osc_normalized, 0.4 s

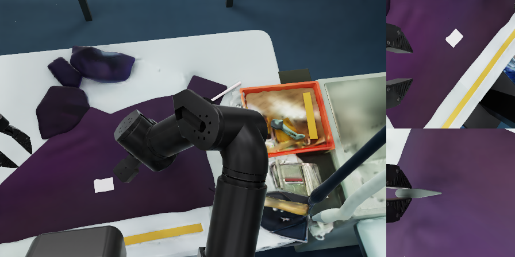R 445 -171 70, 22 -28 -94, 79 61 0, 15. L 420 228 195, -27 -26 -93, -71 71 0, 43. Camera -15 -182 1212, 41 -5 -91, -12 -99 0

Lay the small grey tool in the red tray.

[-0.071, -0.424, 0.028, -0.010, -0.209, 0.253, 1.00, 0.000, 0.000, 0.000, 0.000, 0.000, 0.000, 0.19]
